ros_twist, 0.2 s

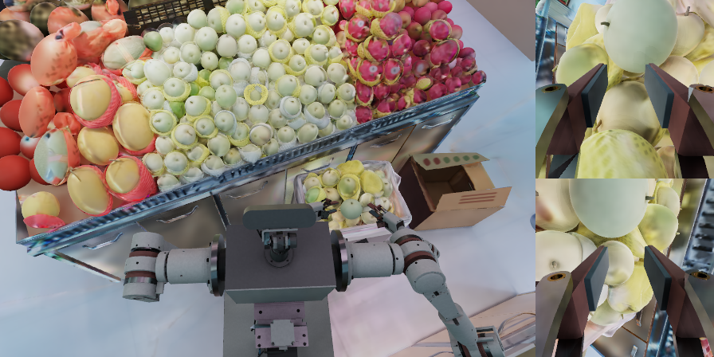R 345 -454 827, 73 35 -58, 50 30 81, 33. L 373 -289 801, 37 -78 -50, -69 13 -71, 34. Camera -199 24 2222, 46 0 -89, -3 -100 -2

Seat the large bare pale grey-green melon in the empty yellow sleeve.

right_twist: {linear: {x: 0.009, y: 0.003, z: -0.044}, angular: {x: 0.00, y: 0.00, z: 0.00}}
right_gripper: {position: 0.035}
left_twist: {linear: {x: -0.004, y: -0.010, z: -0.047}, angular: {x: 0.00, y: 0.00, z: 0.00}}
left_gripper: {position: 0.034}
